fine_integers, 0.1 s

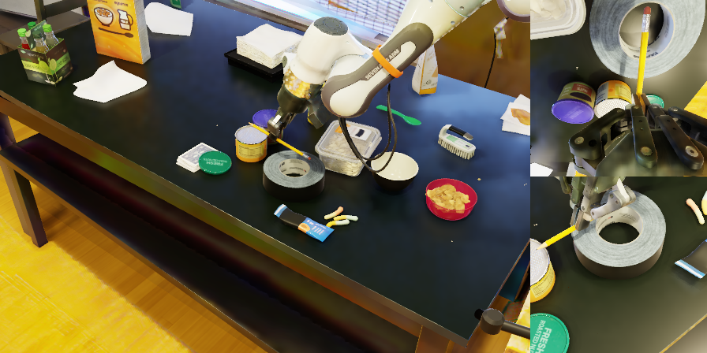R 770 50 118, 38 2 -92, -3 100 1, 6. Camera 116 1073 940, 44 -65 -62, -83 -56 0
76951,5036,11843,-392,27516,214,631

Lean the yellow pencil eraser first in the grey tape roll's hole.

76144,6266,12622,-1097,27355,213,0
